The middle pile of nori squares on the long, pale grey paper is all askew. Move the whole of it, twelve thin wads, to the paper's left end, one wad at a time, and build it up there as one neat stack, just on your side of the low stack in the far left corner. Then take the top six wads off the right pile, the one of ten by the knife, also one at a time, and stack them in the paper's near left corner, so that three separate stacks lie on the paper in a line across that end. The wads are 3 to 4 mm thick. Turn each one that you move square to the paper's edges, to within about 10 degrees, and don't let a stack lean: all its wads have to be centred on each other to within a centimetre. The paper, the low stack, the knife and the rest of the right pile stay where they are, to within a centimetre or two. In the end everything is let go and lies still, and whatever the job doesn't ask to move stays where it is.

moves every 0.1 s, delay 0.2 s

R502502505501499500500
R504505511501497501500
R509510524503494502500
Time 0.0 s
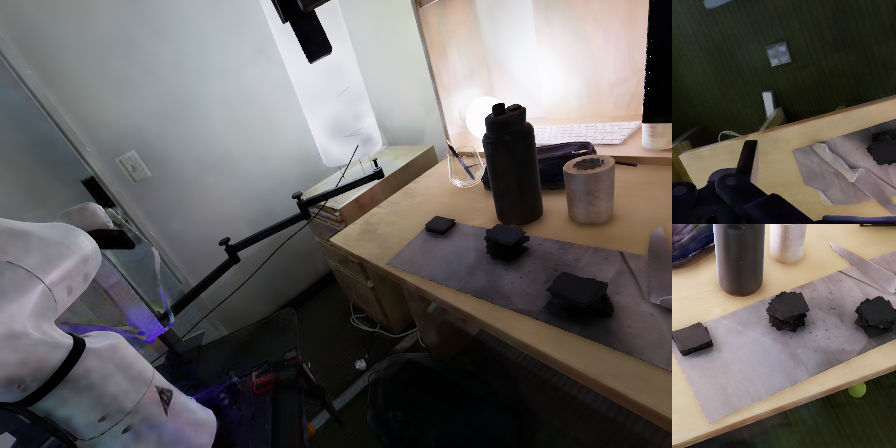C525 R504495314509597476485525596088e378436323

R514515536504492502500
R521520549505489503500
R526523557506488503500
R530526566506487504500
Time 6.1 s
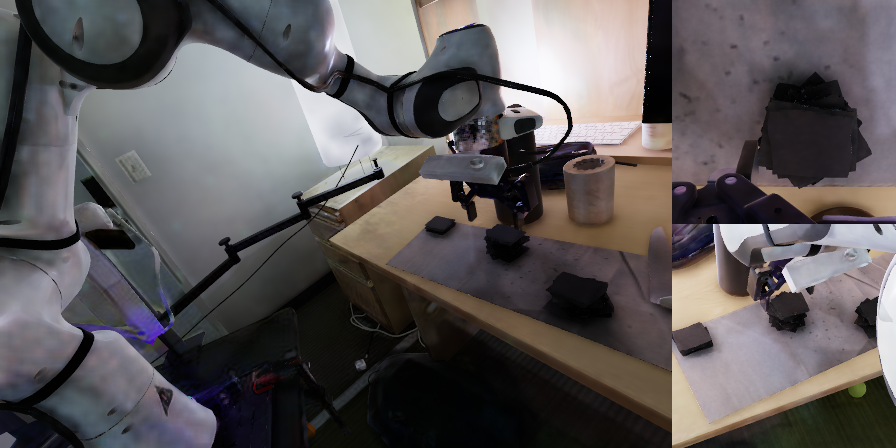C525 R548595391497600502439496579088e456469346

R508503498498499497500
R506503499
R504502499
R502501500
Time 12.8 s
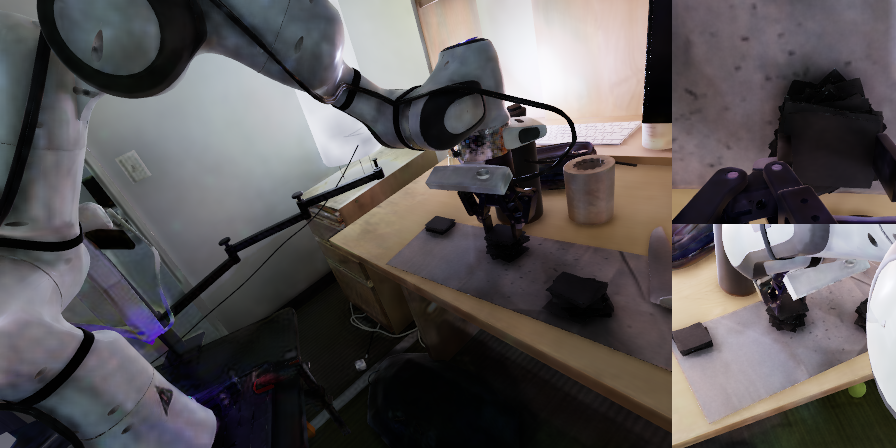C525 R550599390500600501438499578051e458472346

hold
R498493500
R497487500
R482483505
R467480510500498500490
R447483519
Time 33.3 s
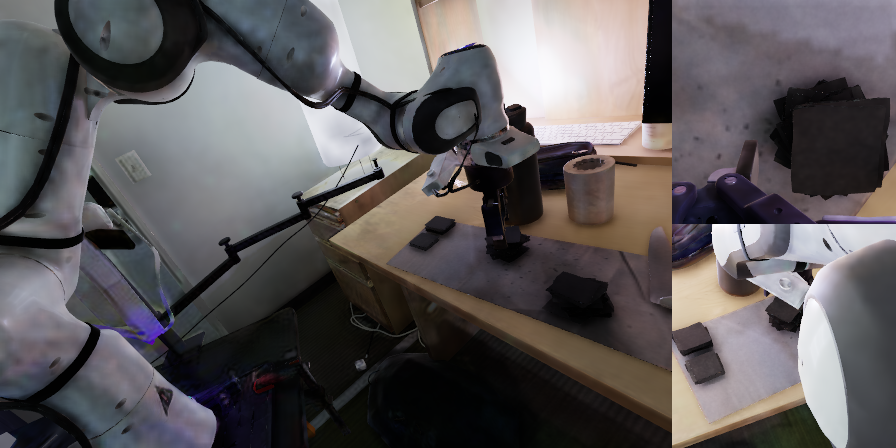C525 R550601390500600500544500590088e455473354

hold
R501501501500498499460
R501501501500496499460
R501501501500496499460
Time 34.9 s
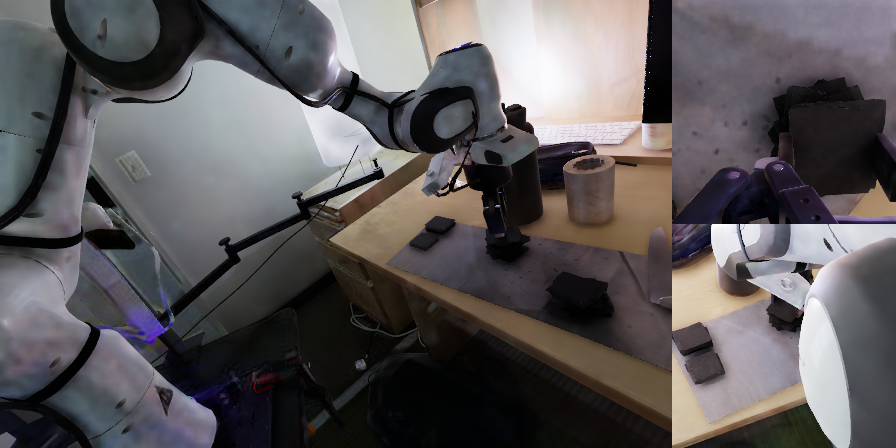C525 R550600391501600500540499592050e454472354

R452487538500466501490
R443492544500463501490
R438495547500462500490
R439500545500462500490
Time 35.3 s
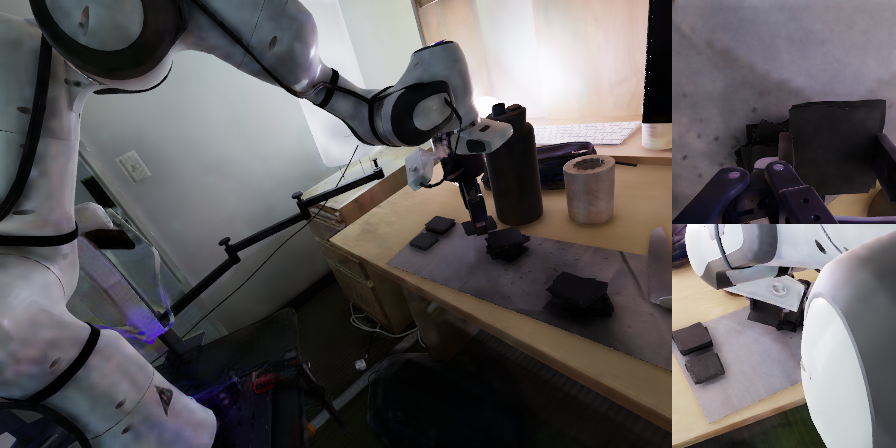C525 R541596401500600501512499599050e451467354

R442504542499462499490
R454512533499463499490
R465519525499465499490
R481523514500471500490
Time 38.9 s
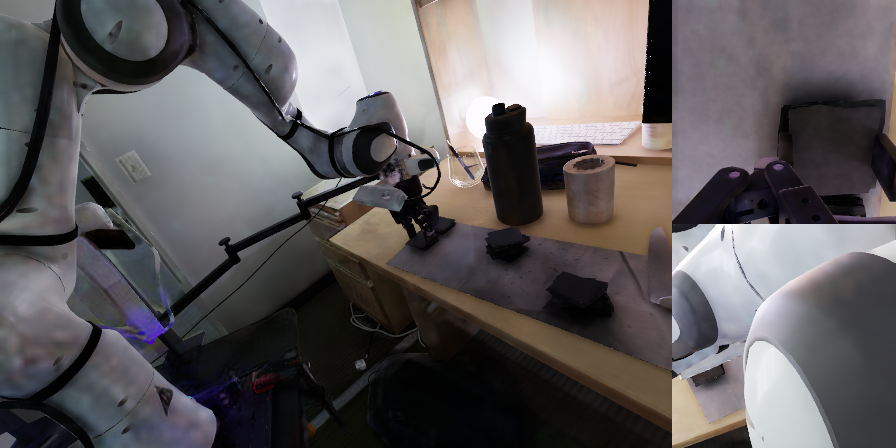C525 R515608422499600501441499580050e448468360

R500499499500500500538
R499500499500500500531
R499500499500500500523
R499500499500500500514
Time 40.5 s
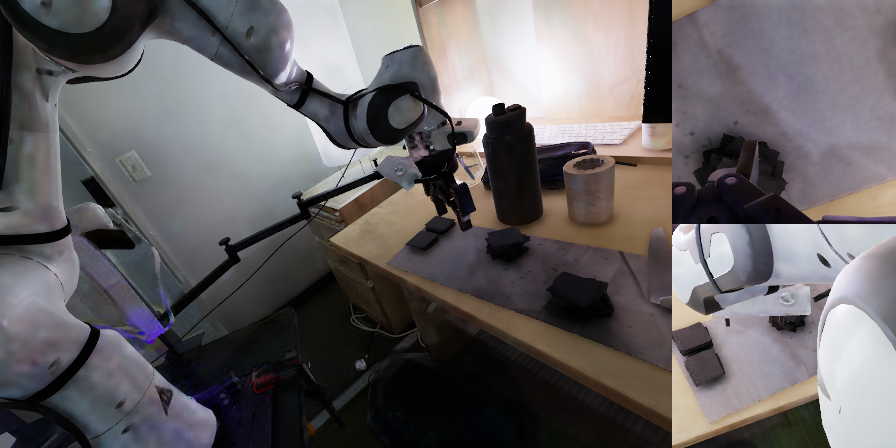C525 R534593401501600499481501598088e447462352

R537522488502525501500
R529525494502521501500
R520525502502514501500
R514523506502509501500
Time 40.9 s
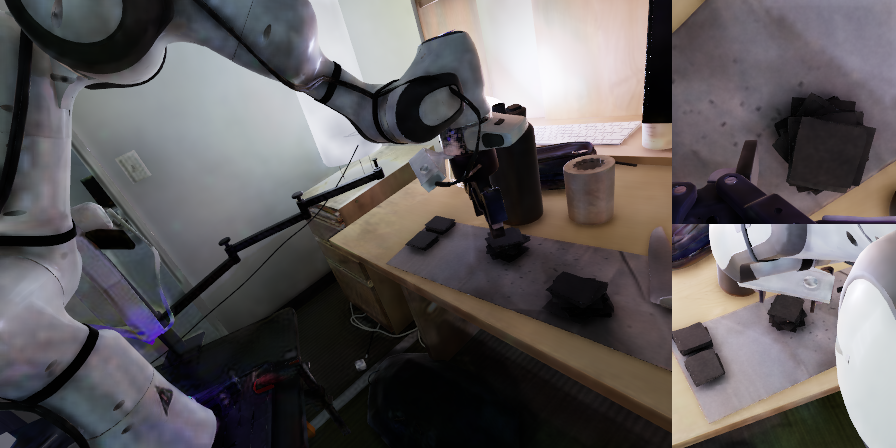C525 R546595390501600499508501600088e452466350

R510519508502506501500
R509515508502504500500
R509511508502503500500
R508509507502503500500
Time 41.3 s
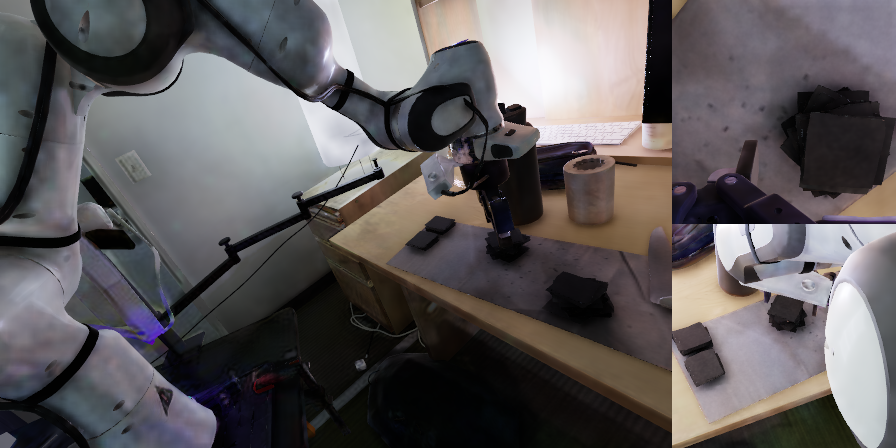C525 R548599389500600499515501599088e454470351

R508509507502503500500
R508509507502503500500
R508509507502503500500
R507508506
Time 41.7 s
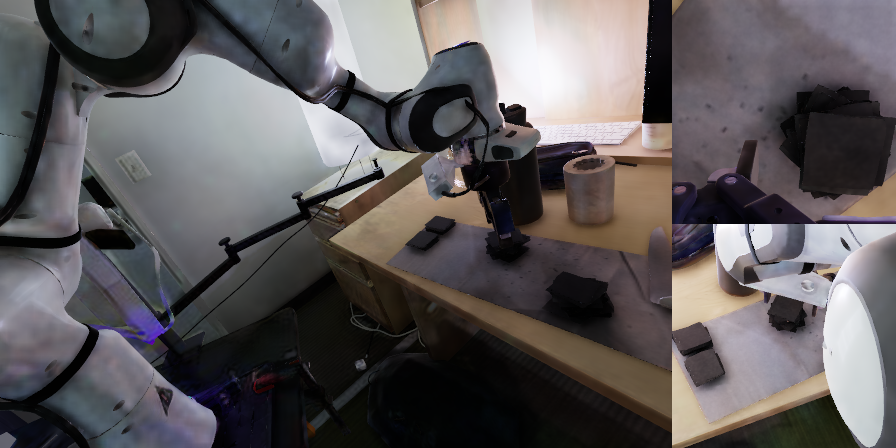C525 R548600389500600499516501599088e455471351

R505506505
R503504503
R501501502
hold
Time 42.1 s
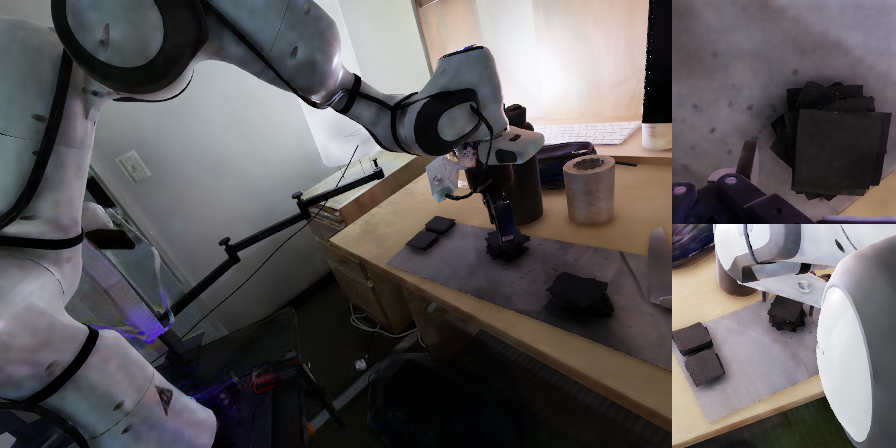C525 R550602390500600500518500598088e456473352

R499498501
R499498500
R498498500
R498498500
R498498499
R498498499
R499498499
R499498499
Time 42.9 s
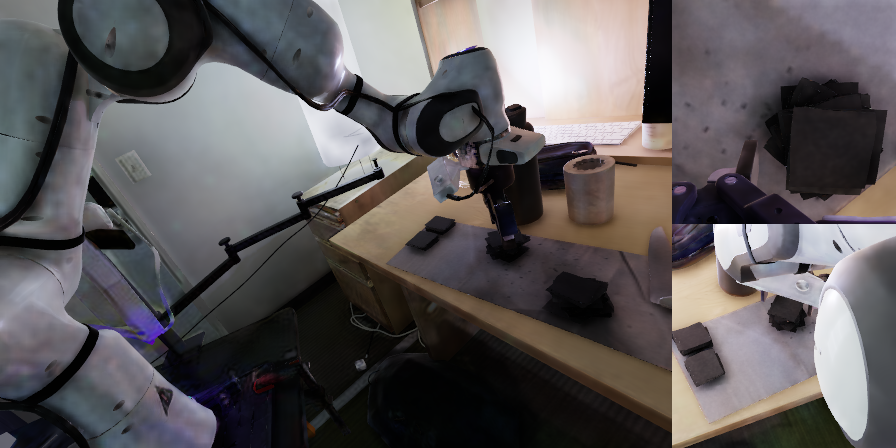C525 R551602391500600500518500598088e457474352

R498498499
R498498499
R498499499
R498499499
R498500499
R498500499
R498500499
hold
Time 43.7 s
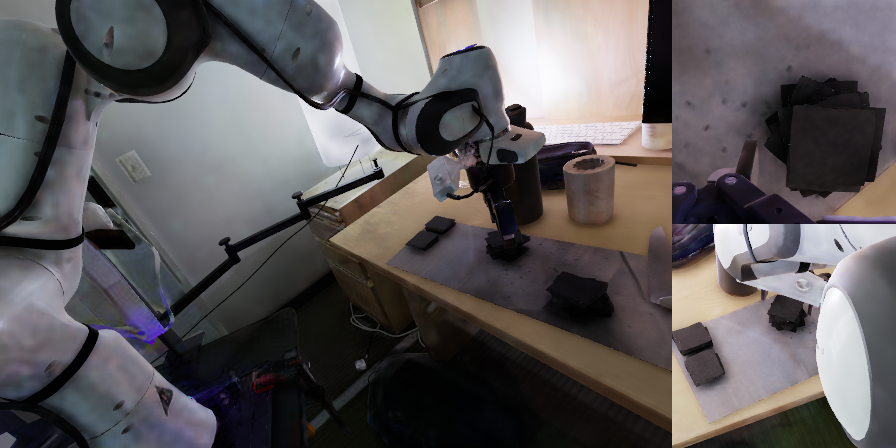C525 R551602391500600500518499598088e456473352

hold
hold
hold
hold
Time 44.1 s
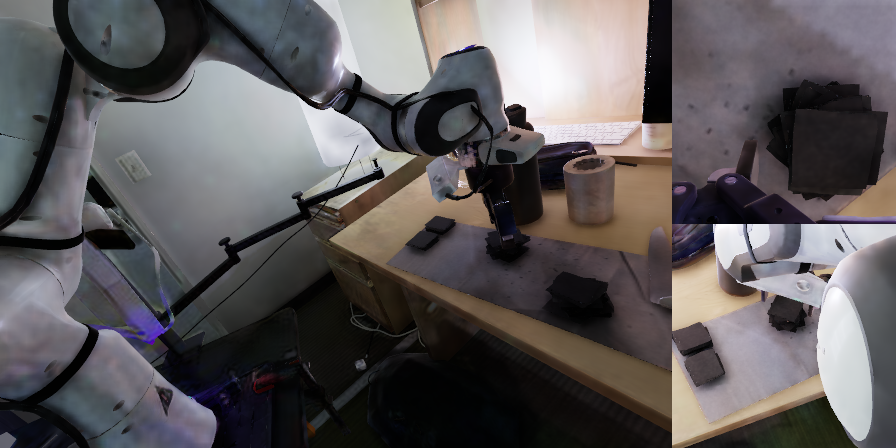C525 R550602390500600500518500598088e456473352

R501501500500501500460
R501501500500503500460
R501501500500503500460
R501501500500503500460
R501501500500502500460
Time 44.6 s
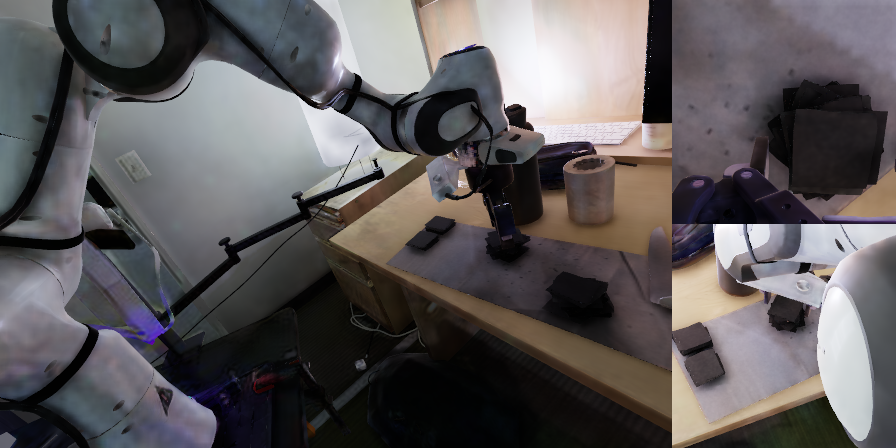C525 R550602390500600500519500598072e456473352

R501501500500501500460
R501501500500501500460
R500501500500501500460
R500501500500500500460
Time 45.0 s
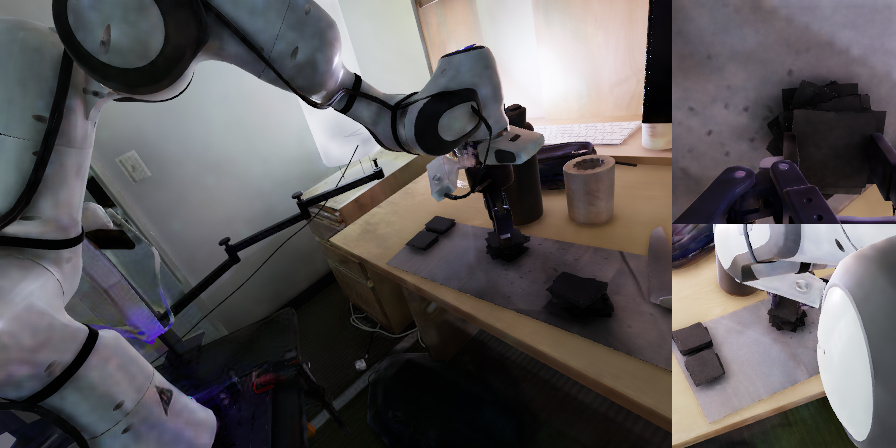C525 R550602390500600500521500598045e456473352

R500501500500500500460
R500495500
R499490501
R490485509500492500490
R479481517500484500490
R463482529499475500490
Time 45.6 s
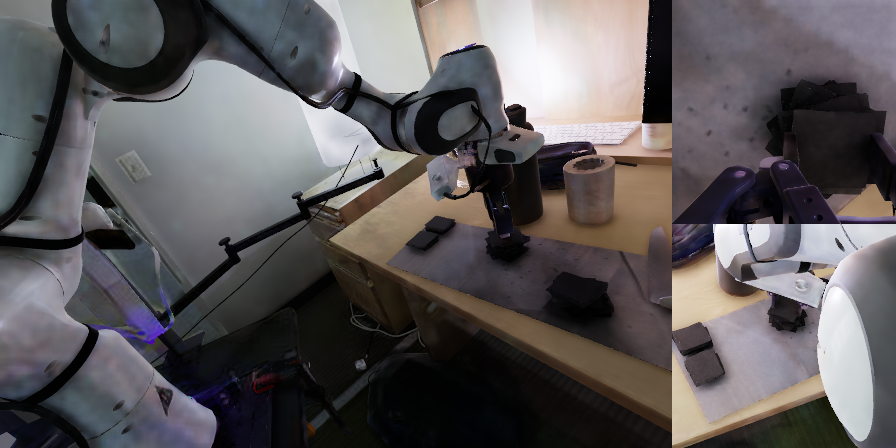C525 R550601391500600501521499598045e456472352

R451485537499469500490
R442489543498465499490
R438493545499464499490
R439497543499464498490
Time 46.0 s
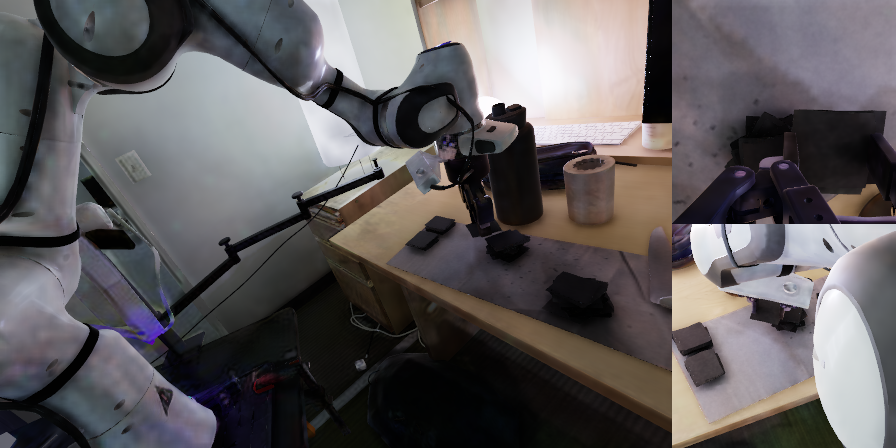C525 R541597400499600502501498600045e452468353

R443500539499464498490
R453506531499465498490
R462511525499467498490
R477515515499472498490
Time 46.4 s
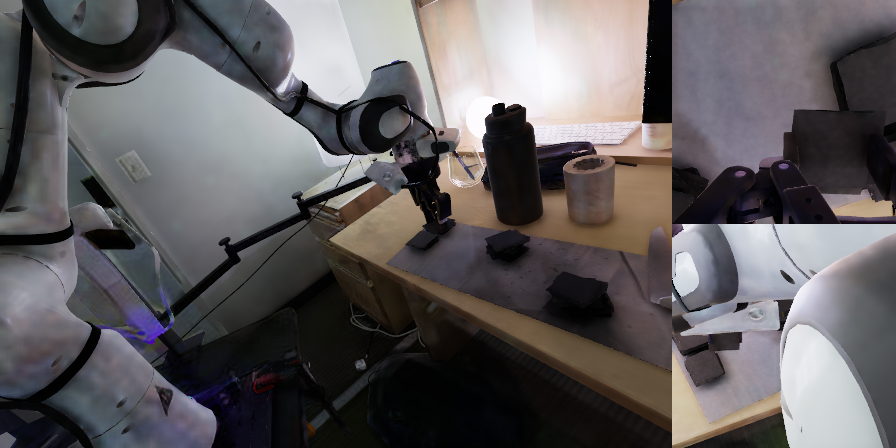C525 R523598416498600501469498595045e447464356

R489518507500476498490
R498518502500483498490
R504517501500489498490
R505514501500493499490
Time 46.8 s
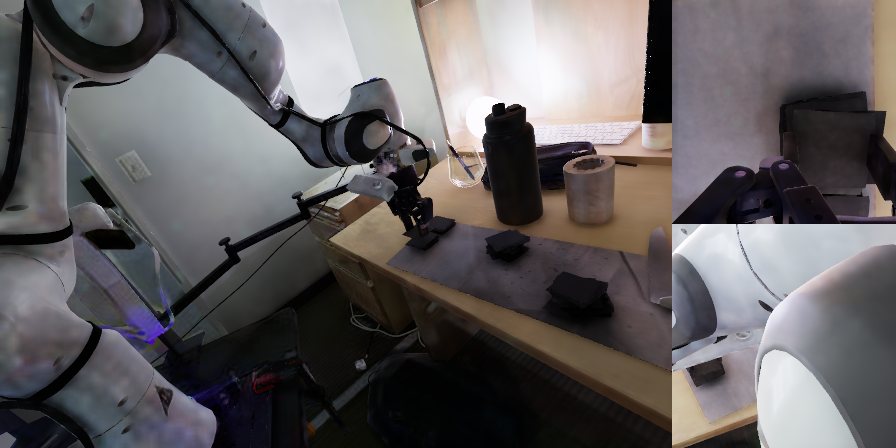C525 R513602421498600501447499585045e445463358

R506510501500494499490
R507506502500495498490
R508504502500495498490
R508503502500496498490
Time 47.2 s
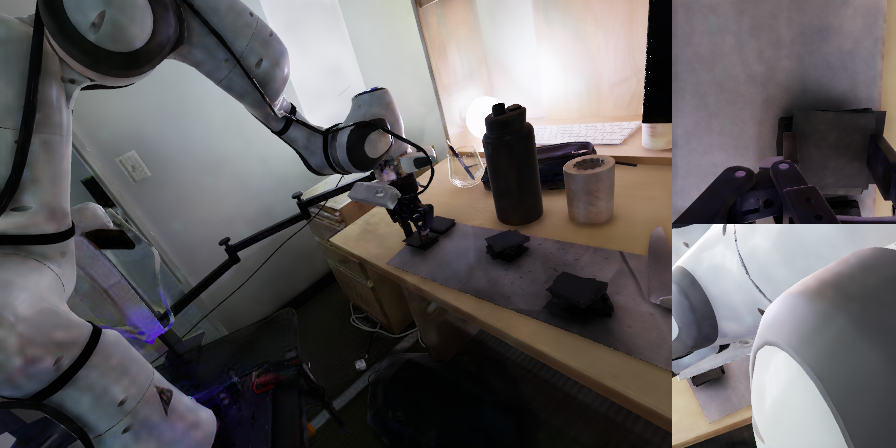C525 R512605421498600500443499582045e446465359

R508503502500496498490
R508503502500496498490
R507503502500497499490
R506502501
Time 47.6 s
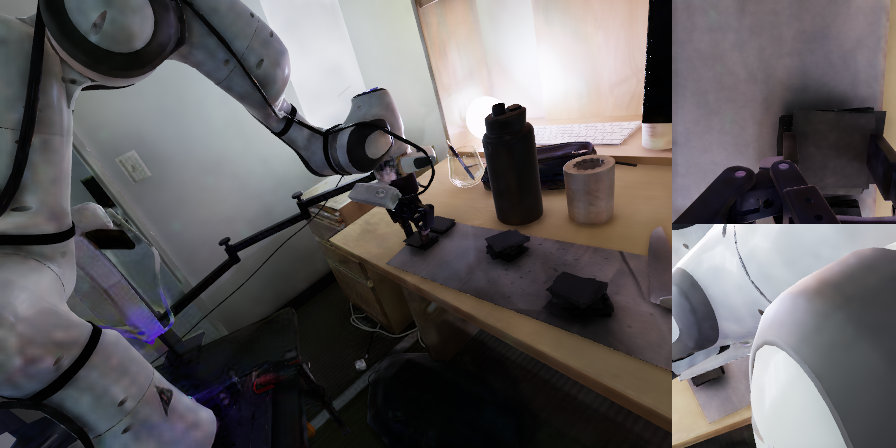C525 R513605421499600500442499582045e446465359

R505501501
R503500501
hold
hold
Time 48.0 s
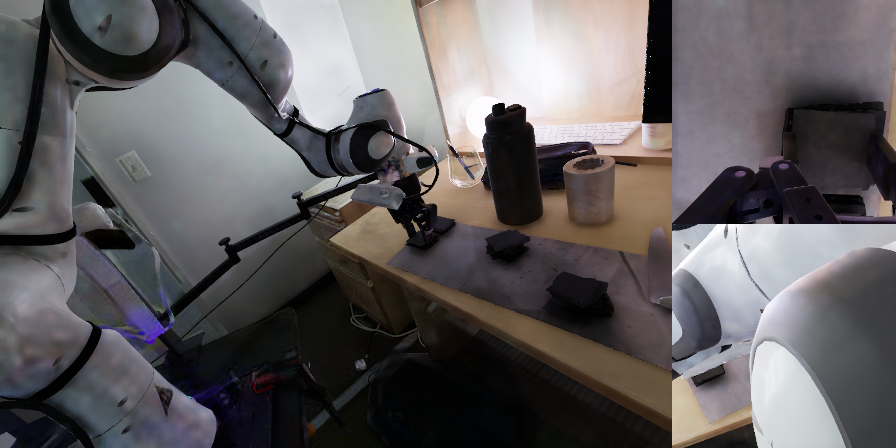C525 R515606421500600500440500580045e447466359

hold
R498499500
R498499500
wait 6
R499500499500500500540
R499499499500500500540
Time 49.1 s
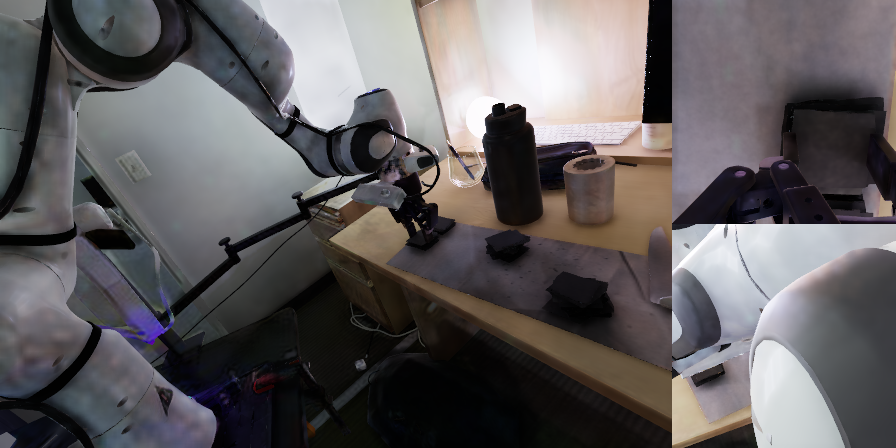C525 R515606422500600501440500580045e447466359

R499499500500500500540
R499499500500500500536
R499499500500500500528
R499500499500500500519
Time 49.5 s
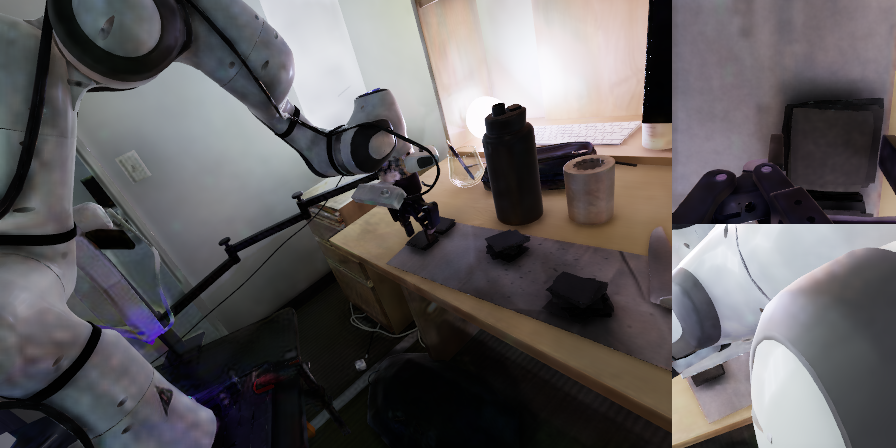C525 R515606422500600501440499580064e447466359

R500494499500500500510
R500488499
R506478493500505500500
R513470487500510500500
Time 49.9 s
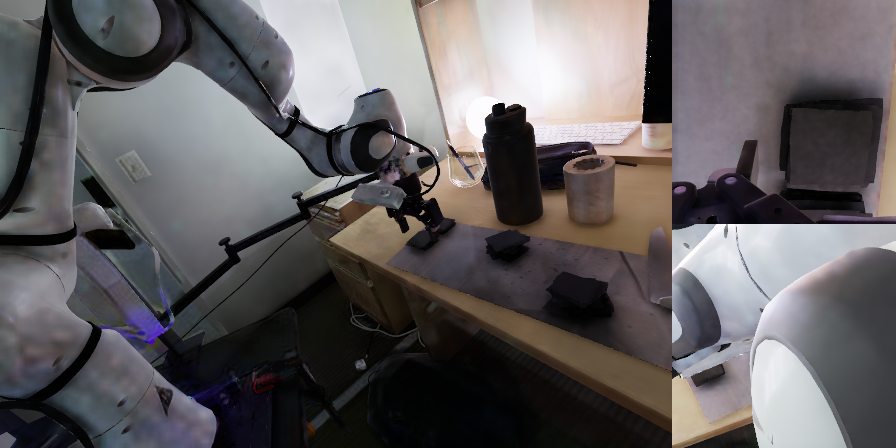C525 R515606422500600501440499580088e447466359

R527471475500517500500
R537475465500521500500
R548485456500523500500
R555493451501523501500
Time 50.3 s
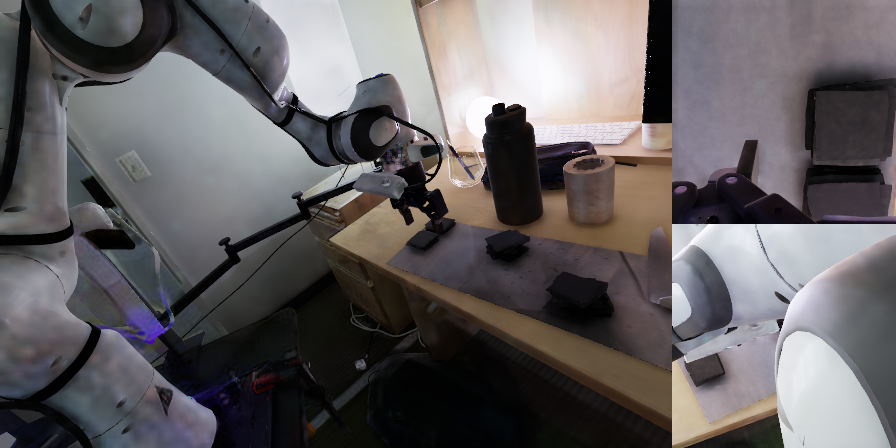C525 R520599417500600500447500585088e447464356

R556499453501524501500
R555504457501524501500
R549510466501523500500
R543514474501522500500
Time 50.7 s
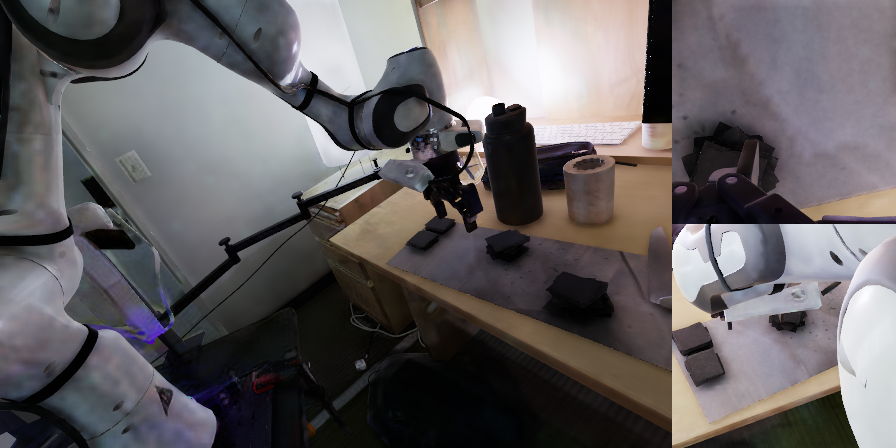C525 R535595400500600500466500594088e449464350

R532518485501518500500
R525520492500515500500
R516520499500511501500
R510518504500507501500
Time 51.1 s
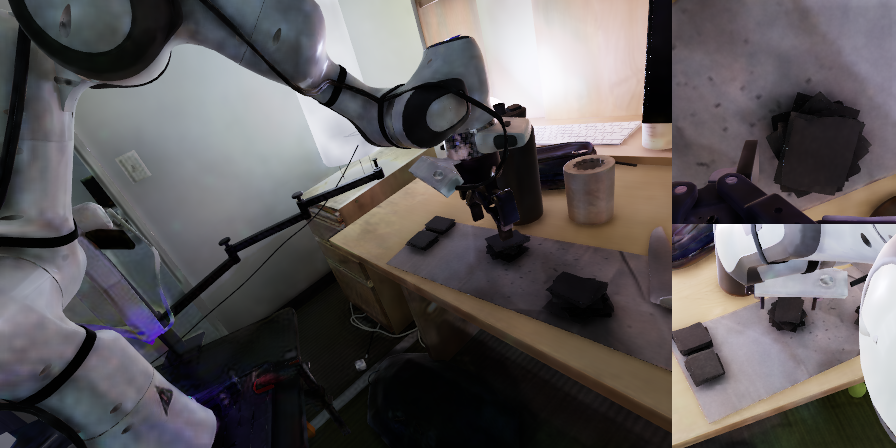C525 R547597390500600500485500599088e454468348

R507514506501505500500
R506511506501504500500
R505507505501503499500
R505505505501503499500
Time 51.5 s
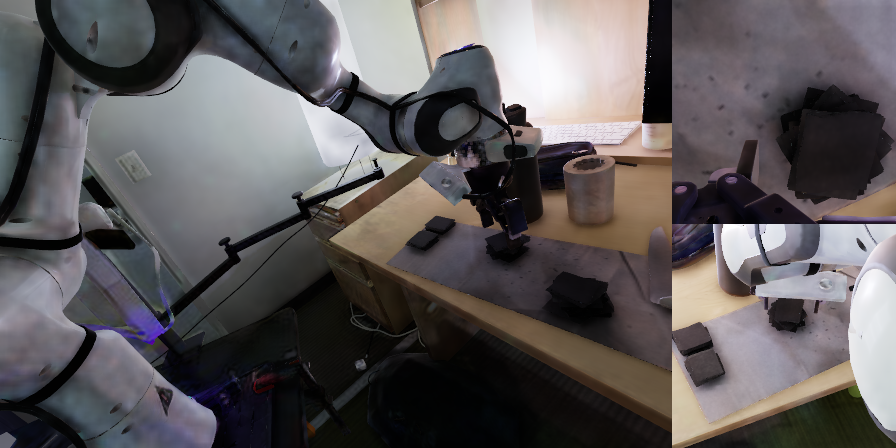C525 R549601389499600500490500599088e457472348

R505504505501503499500
R505504505501503499500
R505504505501503499500
R505504504
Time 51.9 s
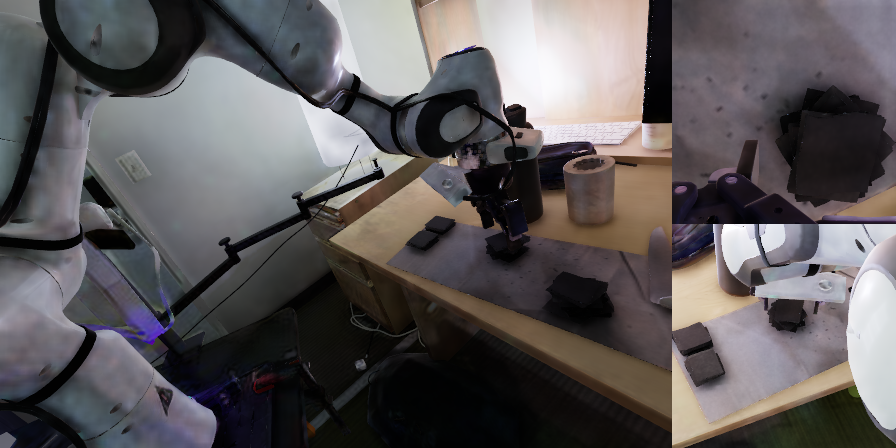C525 R549602389499600500490500600088e457472349

R504504503
R503503502
R502501501
hold
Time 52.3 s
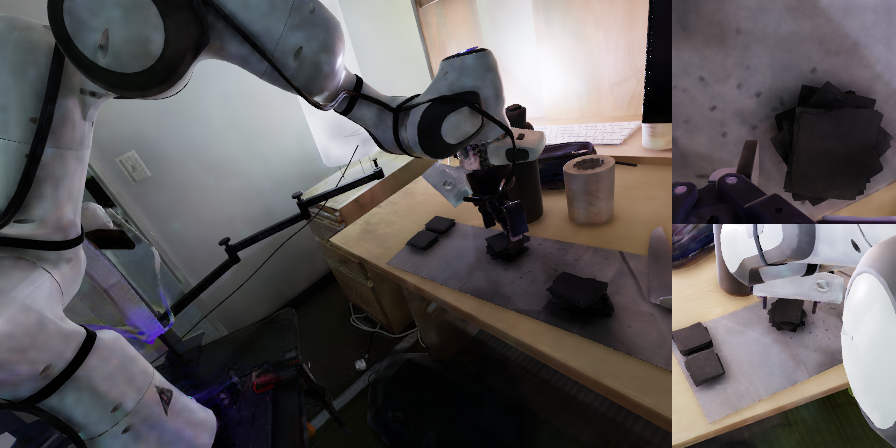C525 R550603390499600501492499600088e457473349

hold
hold
hold
hold
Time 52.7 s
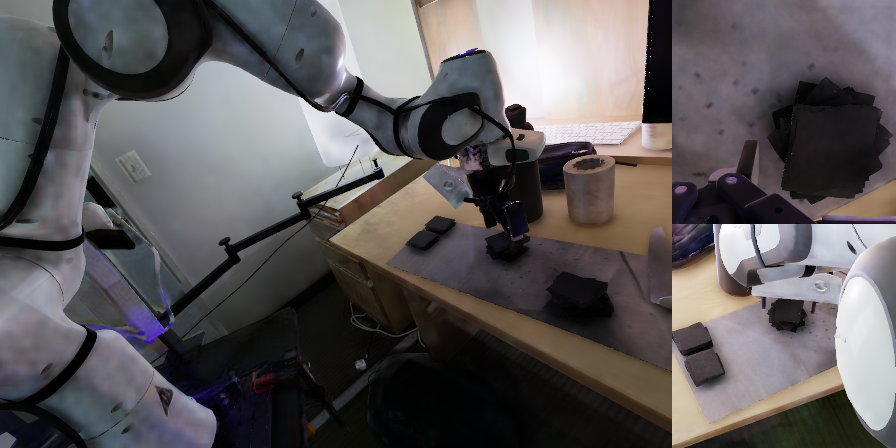C525 R550603390500600501493499600088e457474350

hold
R499499500500502500460
R499499500500504500460
R499499500500504500460
R499499500500503500460
R499499500499501500460
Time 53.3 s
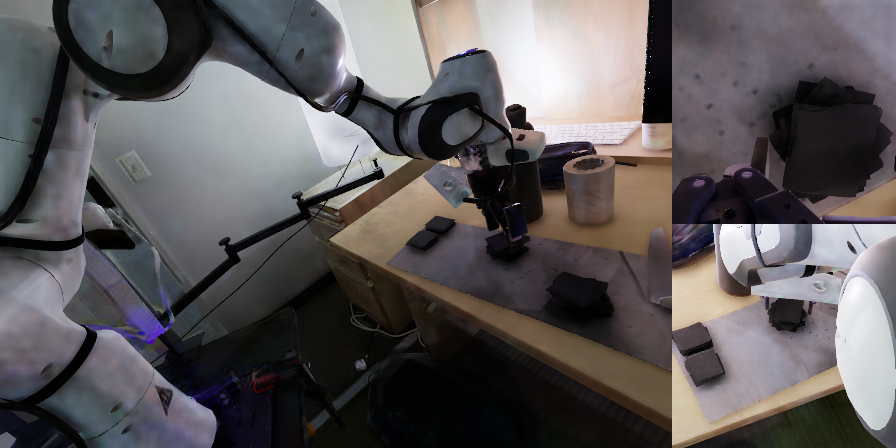C525 R550603390500600501495499600072e457474350

R499499500499501500460
R499499500499500500460
R497501498499500501460
R497501498500500501460
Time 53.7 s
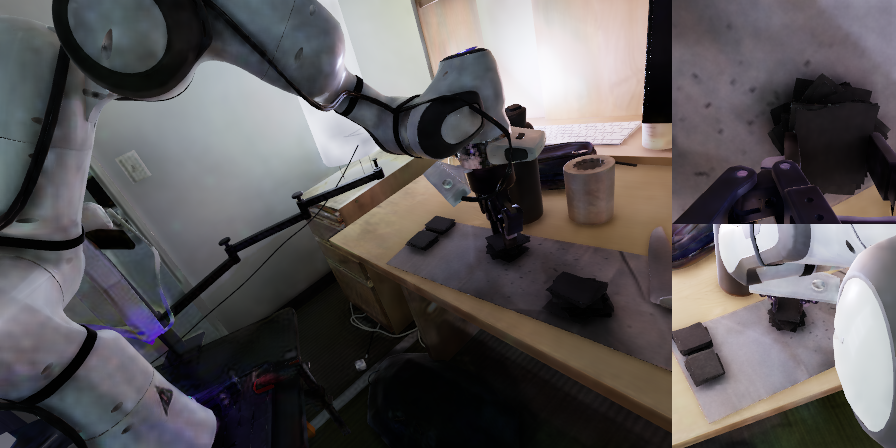C525 R551603390501600501496499600044e457473350

R497501498500500501460
R497496499
R496490500
R487485509500494501490
R478480517500488501490
R463480530500480501490
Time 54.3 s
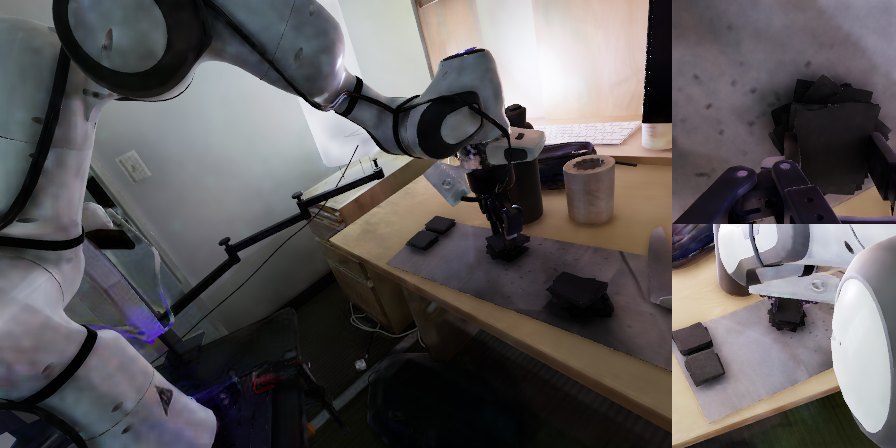C525 R550603390501600501496499600044e457473350

R451482537499475501490
R441486542499473500490
R437489545499472500490
R439492543500471499490
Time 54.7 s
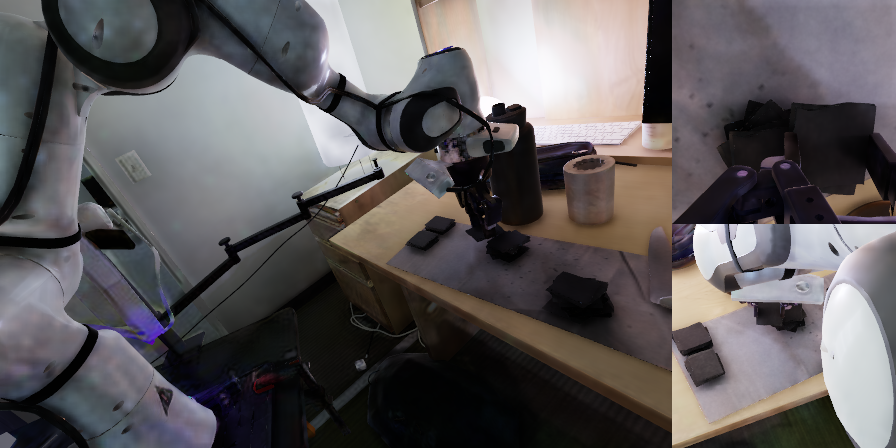C525 R542599400500600501482499598044e454470352

R443495541500471499490
R453499533500473498490
R461503527500474498490
R474508517501477498490
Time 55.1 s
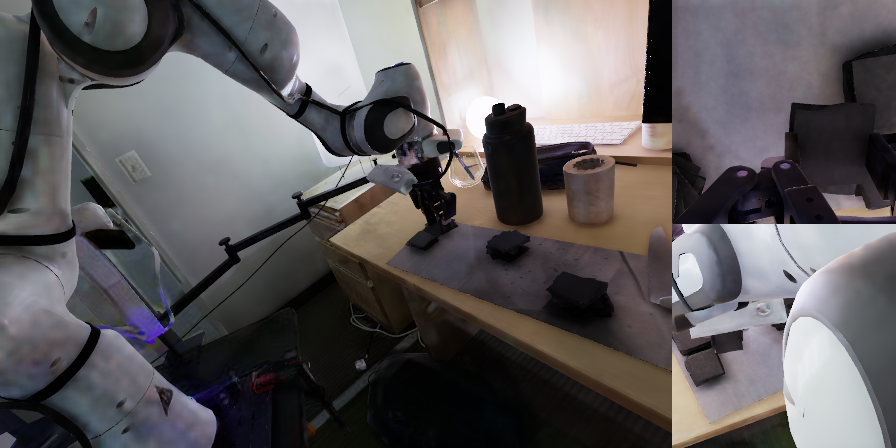C525 R524599416498600500458499591044e448465356

R484511510501481498490
R494511504501486498490
R500511501501491498490
R502509502501493498490
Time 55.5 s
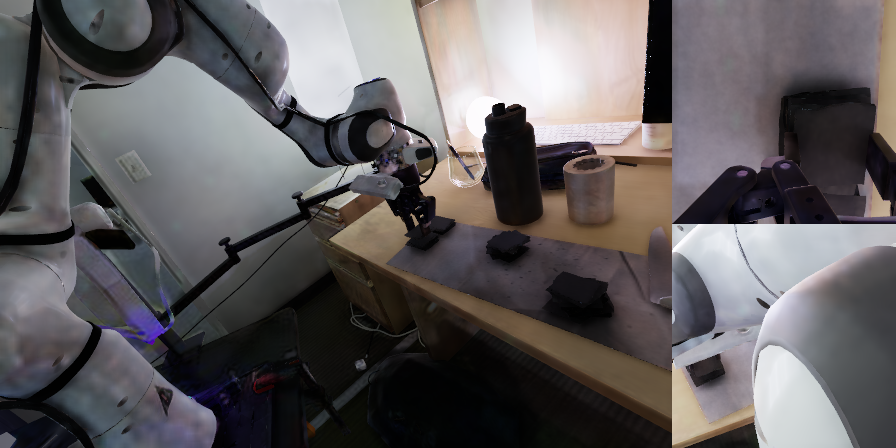C525 R514602422498600499442499581044e446465358

R503507502501494498490
R504504502501495498490
R504501502501495498490
R504500502501496498490
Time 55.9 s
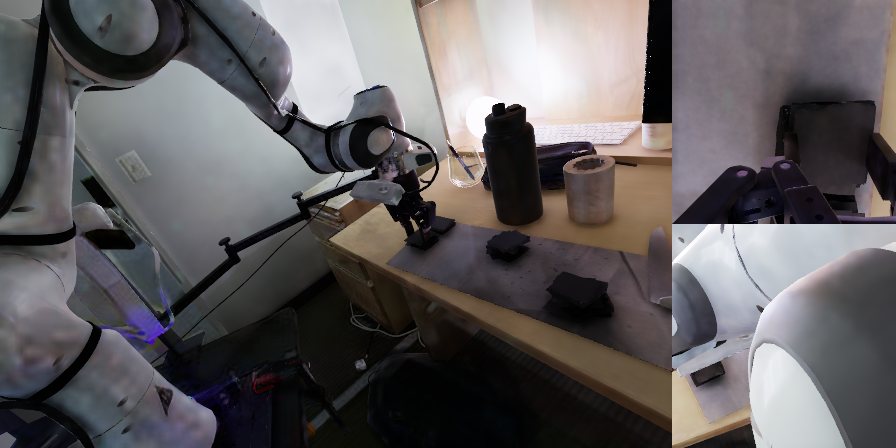C525 R514605422498600499439500579044e447466359

R504499502501496498490
R504499502501496498490
R503499502501496499490
R502500501
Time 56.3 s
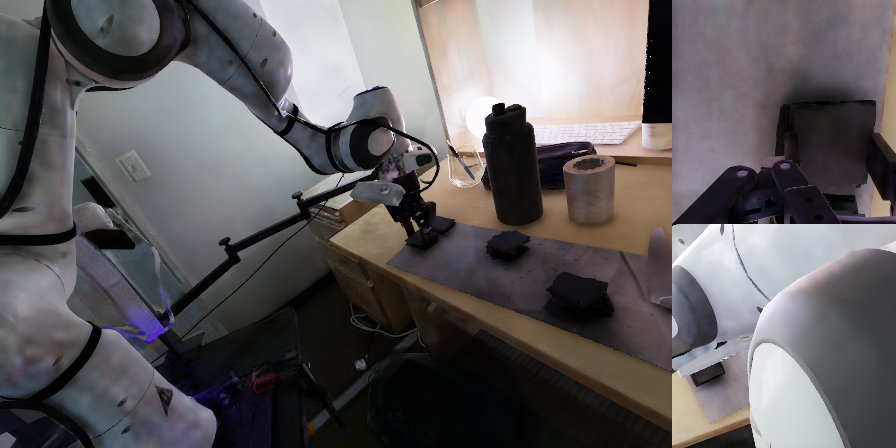C525 R514605422499600499438500579044e447466359

hold
hold
hold
hold
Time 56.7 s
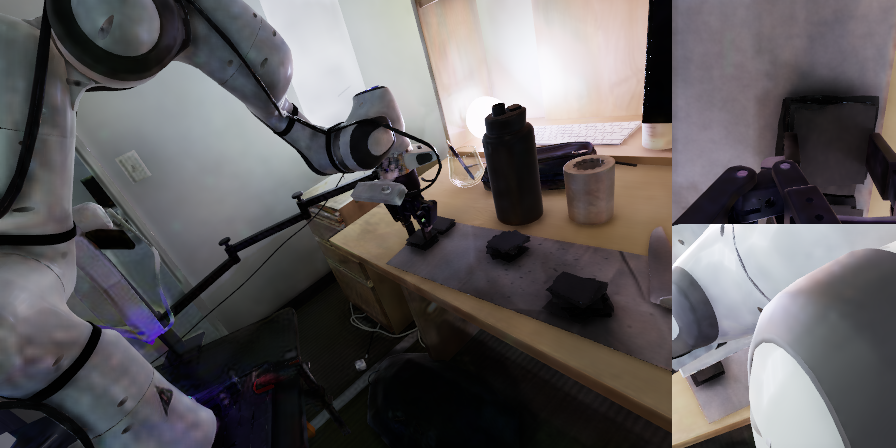C525 R515605422500600500436500577044e447466359

hold
hold
hold
hold
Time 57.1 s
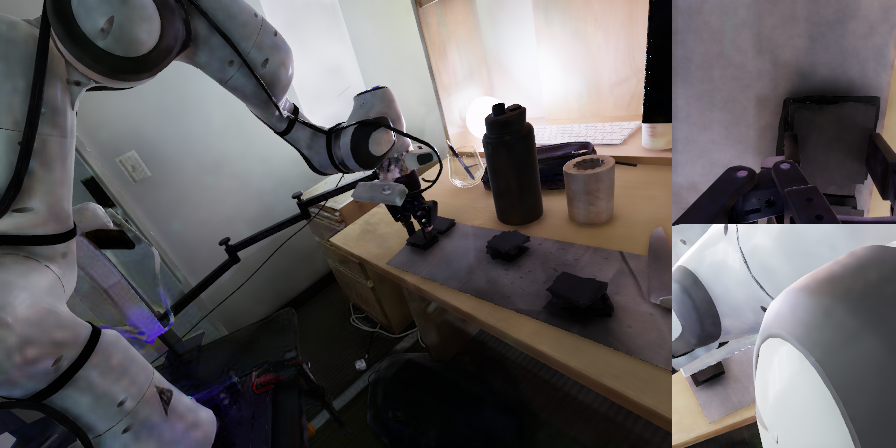C525 R515605422500600500436500577044e447466359

R500500500500500500540
R500500500500500500540
R500500500500500500540
R500500500500500500538
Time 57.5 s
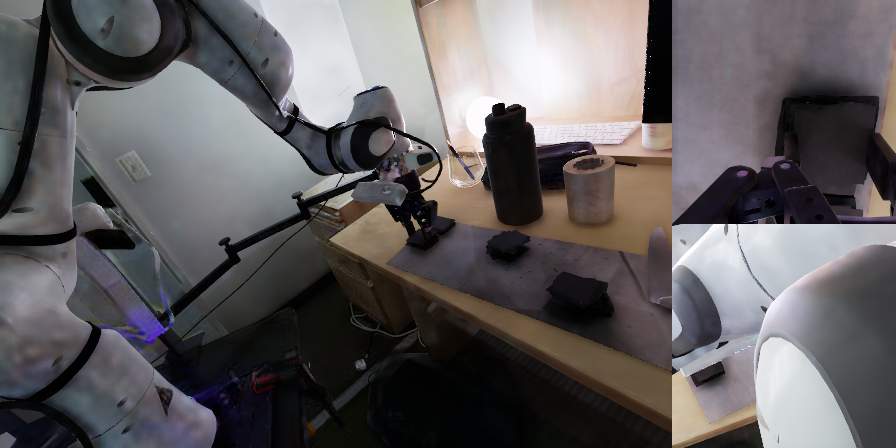C525 R515605422500600500436500577047e448466358

R500500500500500500529
R500500500500500500521
R500494500500500500512
R500488500
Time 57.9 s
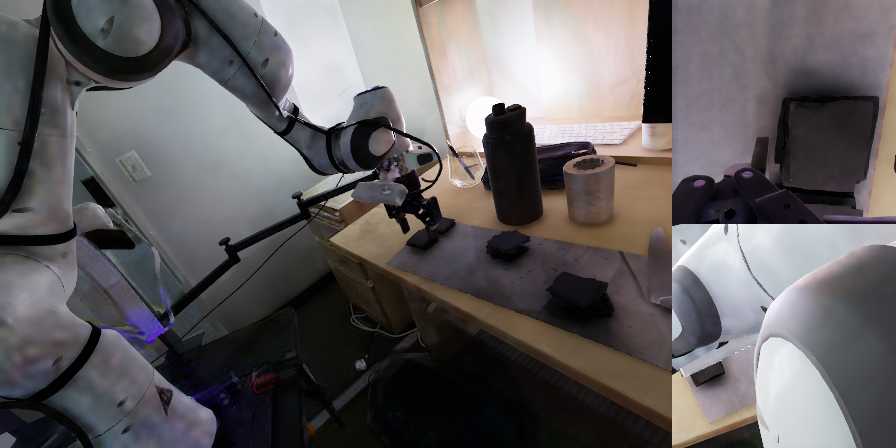C525 R515605422500600500436500577080e447466358

R508481491500505500500
R515474481500509500500
R527475466500514500500
R534478455499518501500
